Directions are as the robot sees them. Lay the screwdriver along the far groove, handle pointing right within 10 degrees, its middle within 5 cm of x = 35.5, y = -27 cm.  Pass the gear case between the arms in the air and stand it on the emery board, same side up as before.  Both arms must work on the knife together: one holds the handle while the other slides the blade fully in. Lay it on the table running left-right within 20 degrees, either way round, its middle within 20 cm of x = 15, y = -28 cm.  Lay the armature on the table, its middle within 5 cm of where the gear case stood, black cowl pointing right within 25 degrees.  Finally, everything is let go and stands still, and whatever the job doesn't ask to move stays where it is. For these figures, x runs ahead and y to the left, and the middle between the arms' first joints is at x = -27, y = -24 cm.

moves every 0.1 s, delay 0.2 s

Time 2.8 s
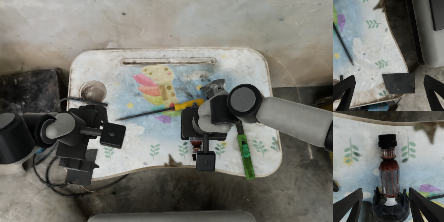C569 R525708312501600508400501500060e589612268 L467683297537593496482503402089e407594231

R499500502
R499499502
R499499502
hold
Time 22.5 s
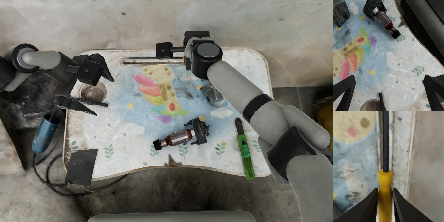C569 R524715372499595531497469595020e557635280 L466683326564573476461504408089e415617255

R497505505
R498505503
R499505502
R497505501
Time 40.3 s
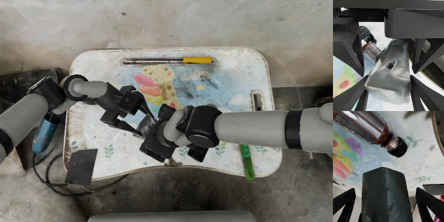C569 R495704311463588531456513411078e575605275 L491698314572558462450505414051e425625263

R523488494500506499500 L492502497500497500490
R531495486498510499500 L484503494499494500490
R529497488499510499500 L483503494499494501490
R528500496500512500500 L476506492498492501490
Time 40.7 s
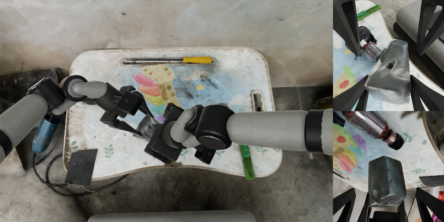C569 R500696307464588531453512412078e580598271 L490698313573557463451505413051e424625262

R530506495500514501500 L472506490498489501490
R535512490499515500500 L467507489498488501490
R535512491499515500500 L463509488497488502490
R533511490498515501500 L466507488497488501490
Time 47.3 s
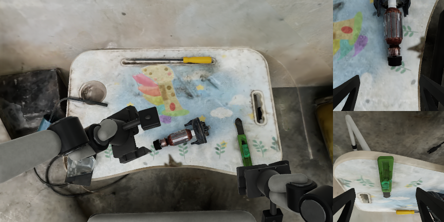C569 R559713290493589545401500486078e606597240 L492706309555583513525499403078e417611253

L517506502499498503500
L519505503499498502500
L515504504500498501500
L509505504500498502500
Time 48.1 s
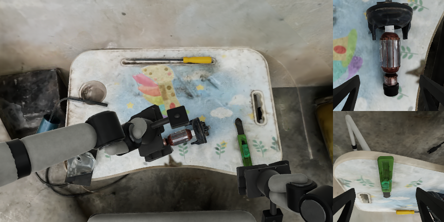C569 R559713290493589545401499486078e606597240 L504708311549586514527500404078e423618261

L506503502
L505503503500499501500
L503502502
L502501502
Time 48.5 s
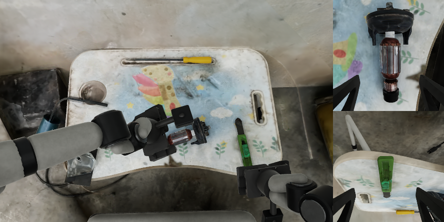C569 R559713290493589545401499486078e606597240 L506709311548586515528501404078e425619262

L500501502
L500501502
L499501502
L499501502
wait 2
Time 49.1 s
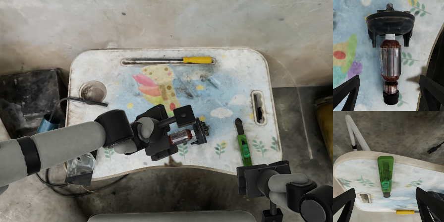C569 R559713290493589545401499486078e606597240 L507709311548587515529501404078e425620263

hold
L503509500499500500485
L507516500499500500485
L508517498499500500491
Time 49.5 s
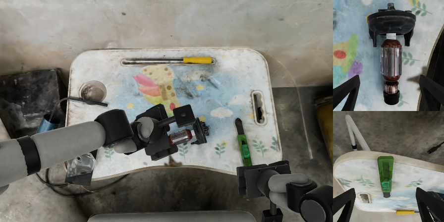C569 R559713290493589545401499486078e606597240 L507710312548587515529501404075e426620263

L509513498
L507510501
L506508502
L505506502
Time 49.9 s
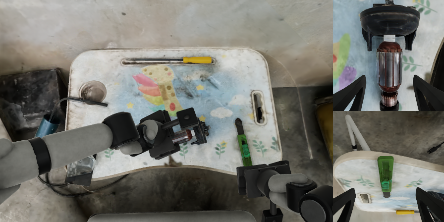C569 R559713290493589545401499486078e606597240 L509716311547587514530499405061e428625264

L504504502
L504504501
L504504501
L504504502
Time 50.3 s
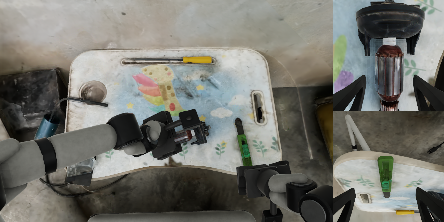C569 R559713290493589545401499486078e606597240 L510719312547587514530499405061e430627265

L504504502
L503502501
L502500500
L502499501
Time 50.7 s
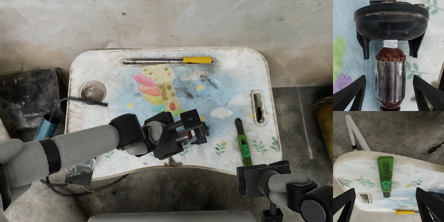C569 R559713290493589545401499486078e606597240 L511720312547587514530499405061e431628265

hold
hold
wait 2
L500500500500500500460
L500500500500500500460
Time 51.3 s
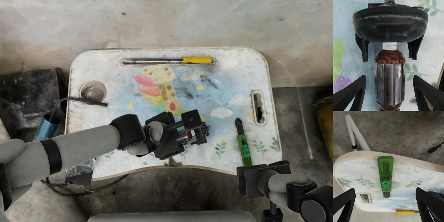C569 R559713290493589545401499486078e606597240 L512720312547587514530500404061e431629265

L500500500500500500460
L500500500500500500466
L500500500500500500466
L500500500500500500466
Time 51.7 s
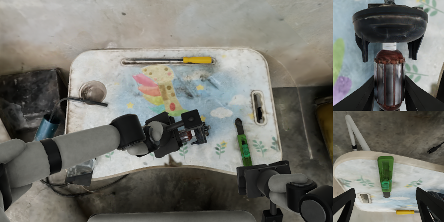C569 R559713290493589545401499486078e606597240 L512720312547587514530500404035e431629265

L505488506500502500490
L510476512500503500490
L519474522501505499490
L528475533502507498490
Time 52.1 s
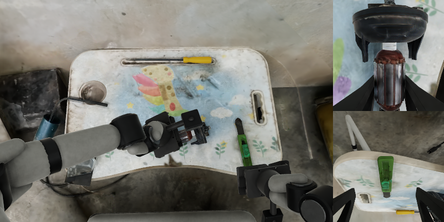C569 R559713290493589545401499486078e606597240 L512720312546588512529498404035e432628266

L528482530502507498490
L528487528501507498490
L530491528501508498490
L529490529502507498490
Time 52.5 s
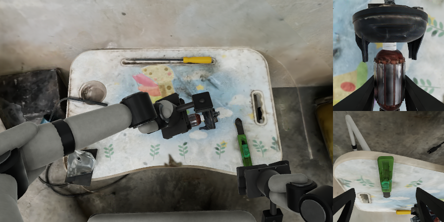C569 R559713290493589545401499486078e606597240 L518715323547588509522498402035e439626271

L531491528502508498490
L532494528501508498490
L530495526501507498490
L522494515501505498490
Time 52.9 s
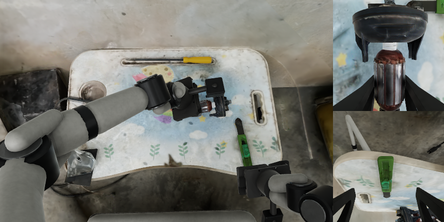C569 R559713290493589545401499486078e606597240 L526715334548588505513499401035e450627276

L519498509501504498490
L517502510500504498490
L515502512500503498490
L516499508500503498490
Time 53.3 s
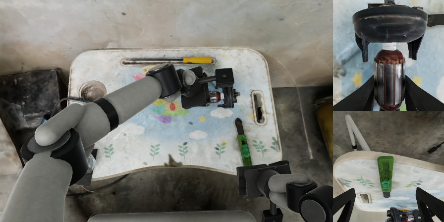C569 R559713290493589545401499486078e606597240 L532716340549587503507499400035e460629278

L517498506501503498490
L515496504501503498490
L511497502
L508498501
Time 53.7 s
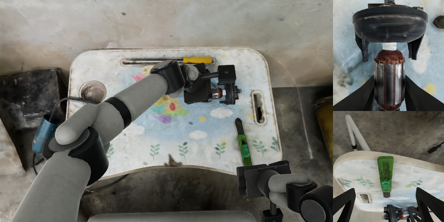C569 R559713290493589545401499486078e606597240 L534719344549587502504500400035e467630279

L506500501
L506500501
L507499501
L507500500
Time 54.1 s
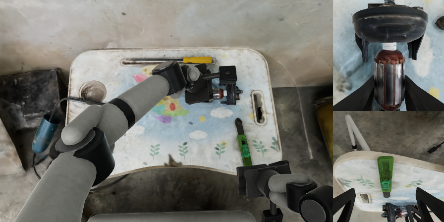C569 R559713290493589545401499486078e606597240 L535720344549587502504500400035e469631279

L505499499
L504498499
L502499499
L503499499
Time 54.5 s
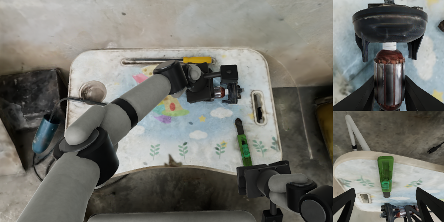C569 R559713290493589545401499486078e606597240 L536720345550587502503500400035e471631279

L503498498
L503498498
L502499499
hold
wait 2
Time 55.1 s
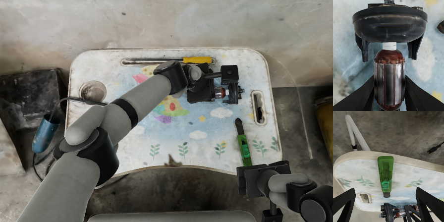C569 R559713290493589545401499486078e606597240 L536720345550587502503500400035e471631279

R500500500499500500463 L501499500500500500524
R500500500500500500463 L501500499500500500524
R500499501500500500475 L501500499500500500522
R500499501500500500495 L499500501500500500505
L498501501
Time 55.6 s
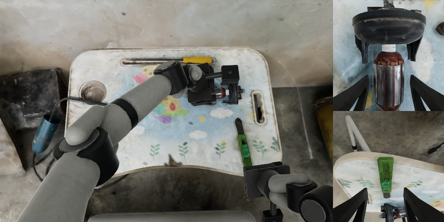C569 R559713290493589545401499486043e606597240 L537720345550586501503500400055e471631279

L498501500
L497501501
L497501501
R500507498 L492487500
R500513497500501499500 L486474499
R500512498 L486476503
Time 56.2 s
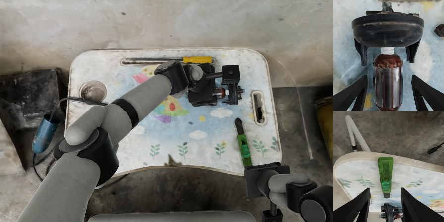C569 R559713290493589545401500486040e606597240 L538719344551586501503499400057e470630279

R498512499 L490486492498501501500
R501514501 L499491473493504501500
R501517500 L505490466492505500500
R499512501 L508490470493505500500
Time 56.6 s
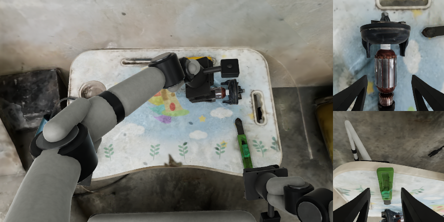C569 R559718289493589544401499487040e606600242 L536711341552586498501497400057e463626279

R499507503 L508495469492505500500
R500505504 L510498465491505500500
R501503504 L508499475494503500500
R500502503 L511500477494503500500
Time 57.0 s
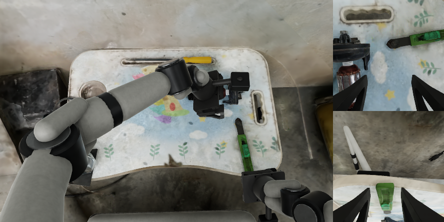C569 R559722288493590544401499487040e605603244 L541707328552584485493486401057e460625279

R500501503 L515501473492504501500
R500502503 L520501468491506500500
R500501504 L520499474493505499500
R500500504 L516507484494504500500
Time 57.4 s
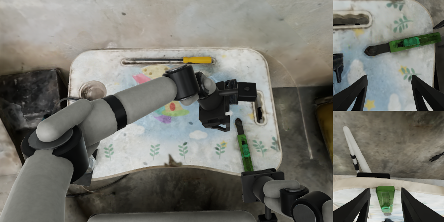C569 R559723288493590544401499487040e605604245 L545707319551582475489477403057e461625279

R501499504 L512513491494503501500
R501500503 L513513494495503500500
R501500503 L514508493496503499500
R500500503 L513506495497502500500
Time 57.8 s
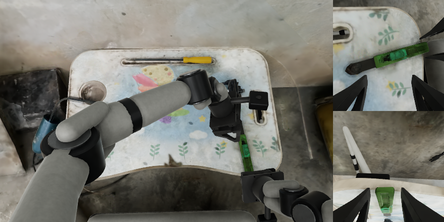C569 R559724288493590544401499487040e605605245 L550710314549580465484469406057e467627279

R500500503 L510504497497501500500
R500500503 L508503498e509507498
R500500503 L507503498498501499500
R500500503 L506504498
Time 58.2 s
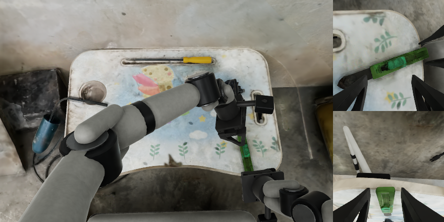C569 R559724288494590544401499487040e605605245 L554713312548579461482465408057e473629279

R500500503 L505504497498501500500
R500500503 L506502498
R500500503 L506501499498501499500
R500500503 L504500499
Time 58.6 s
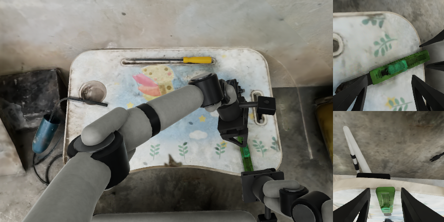C569 R559724288494590544401499487040e605605245 L556715312547578459481463409057e476631278

R500500503 L502500499
R500500503
R500500502
R500500502
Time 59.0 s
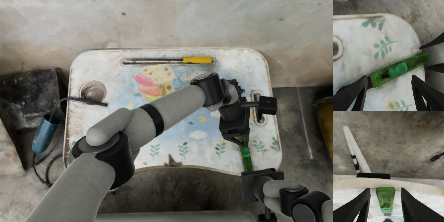C569 R559724288494590544401499487040e605605245 L557715311548577457480462410057e477631278

R500500503
R500500503
R500500503
R500500503
R500500503
R500500503500500499460 L500499500500500500460
R500500503500500499460 L500500500500500500460
R499497500500499501473 L500500500500500500460
R498497499500499501477 L500500500500500500477
R499498498500500501477
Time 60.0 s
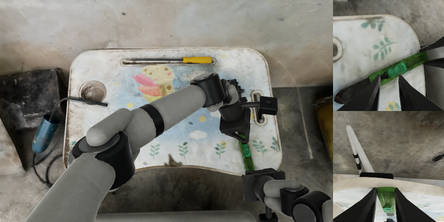C569 R560724288495589544401501488024e605605245 L557715311548577457480462410014e477631278

R500499498500500500477
R499499498
R499499498
R499499498 L500508500
R500500498 L500516500501500500500
L499518499
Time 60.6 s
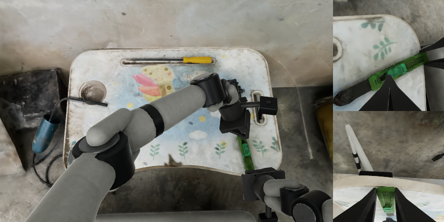C569 R560723289495589545401501488024e605604245 L557715311548577457480462410000e478632278

L499514499
L501507497
L502503493
L501502488
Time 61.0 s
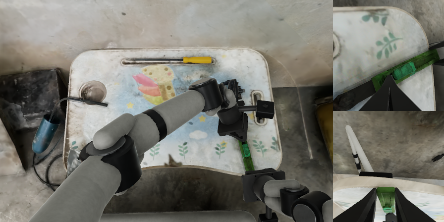C569 R560723288495590544401501488024e605604245 L557721311548577457480462410000e480634277

L499503484
L494506484
L494505484
L496504483
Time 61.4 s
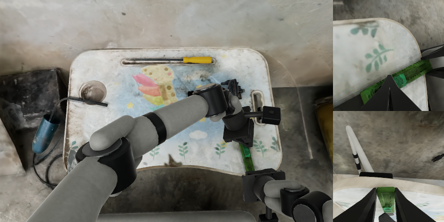C569 R560723288495590544401501488024e605604244 L560719306549576457479463410000e478635277

L496504485
L496504490
L496505491
L496505492
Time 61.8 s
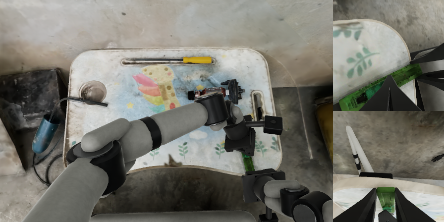C569 R560723288495590544401501487024e605604244 L561719300549576458479463409000e474636276

L496504491
L496504493
L495504494
L496505494
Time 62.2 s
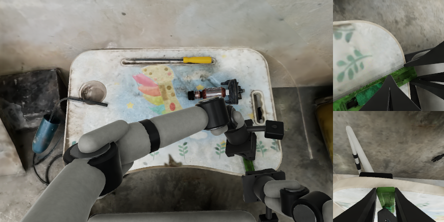C569 R560723288495590544401501487024e605604244 L561719298549576458479463409000e472637276

L496505493
L496504494
L496504496
L495504498
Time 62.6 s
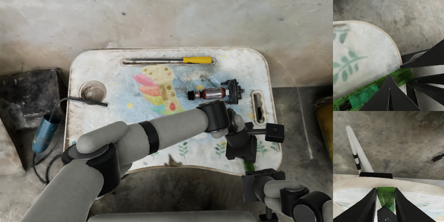C569 R560723288495590544401501487024e605604244 L561719296549576458479463409000e472637276

L495505499
L495504499
L495504499
L496503499
L498502499
hold
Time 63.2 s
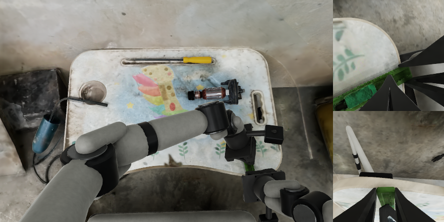C569 R560723288495590544401501487024e605604244 L560720295549577458480463409000e471637276

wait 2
L500494504
L500488508
L498489521
L497494530
L497498527
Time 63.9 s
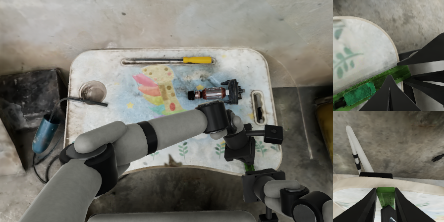C569 R560723288495590544401501487024e605604244 L560719296548576457480462410000e471636276

L501497518
L505495516
L503496519
L501497515
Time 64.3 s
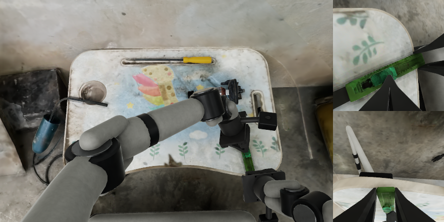C569 R560723288495590544401501487023e605604244 L557719304548577457480462410000e474634277

L502496511
L503499507
L503502504
L503503502
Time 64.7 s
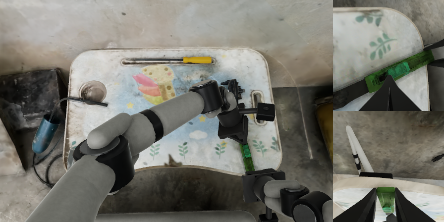C569 R560723288495590544401501487023e605604244 L556719309548577458481462409000e477634277

L503503501
L503501501
L503502501
L502504501
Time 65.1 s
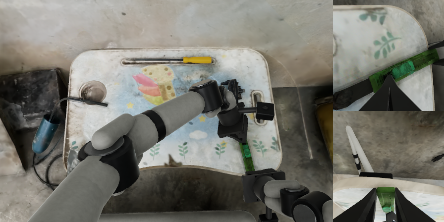C569 R560723288495590544401501488023e605604244 L556721310547577458480462409000e479634277

L502504501
L500504501
L500504500
L499503500
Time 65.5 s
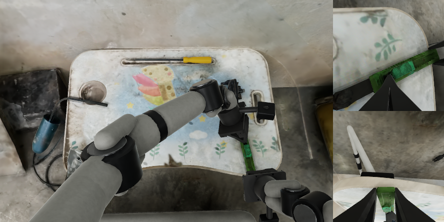C569 R561723288496589544401501488023e605604244 L557721310548577457479462410000e480634277

L499503501
L500503501
L501503500
L499503501
L500502501
L501500501
L503501501
L505501501
L505501501
L503502501
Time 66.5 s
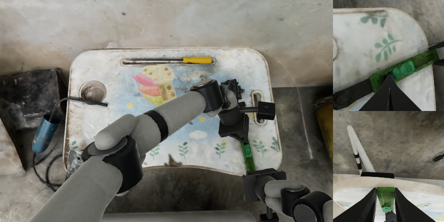C569 R561723288496589544401501488023e605604244 L558721311548577457479462410000e481634277

L503502500
L502502500
L502502500
L502502500
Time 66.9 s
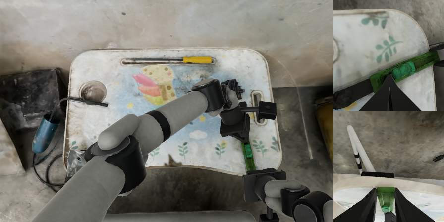C569 R561723288496589544401501488023e605604244 L558721311547577457480462410000e482634277

L502501501
L502501500
L502499501
L502495502
L504496502
L506496501
R505501501 L503499502
R505501501 L502499502
R504500500 L502498502
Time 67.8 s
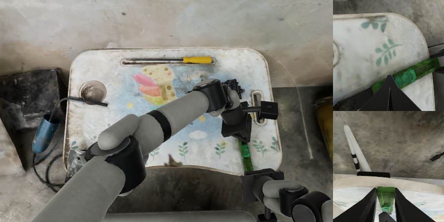C569 R559723288494589544401500487023e605604245 L559720310548577457480462410000e482634277

R503500500 L501498502
R502500500 L501498502
R502500500 L501498501
R502500500
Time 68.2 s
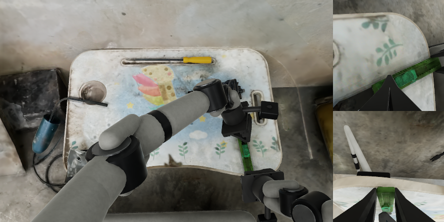C569 R559723288494589544401500487023e605604245 L559720311548577457480462410000e482634277

R502500500
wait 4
L499501500
L498502500
L498503498
L499503495
L500502490
L498503486
L497505483
L497504482
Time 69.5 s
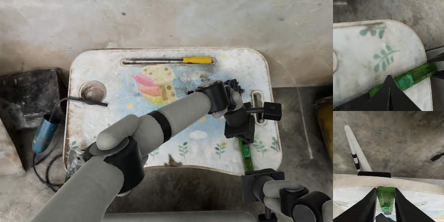C569 R560723288494589544401500487023e605604244 L561719309549576458479463409000e481634277

L498504481
L497504483
L496505488
L496505489
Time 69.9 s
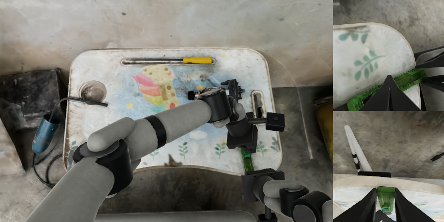C569 R560723288494589544401500487023e605604244 L562719302549576458479463409000e476636277

L497505490
L497504489
L497504491
L497504494
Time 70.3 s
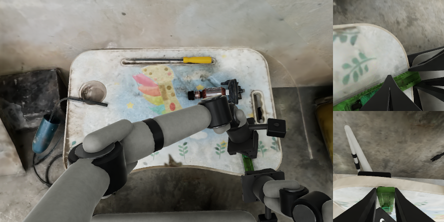C569 R560723288494589544401500487023e605604244 L562719299549576458480463409000e474636276

L497504494
L497504493
L497504492
L497504492
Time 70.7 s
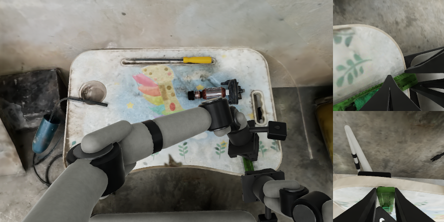C569 R560723288495589544401500487023e605604244 L562719297549576458480463409000e473637276

L496504494
L496505496
L496505497
L497504497
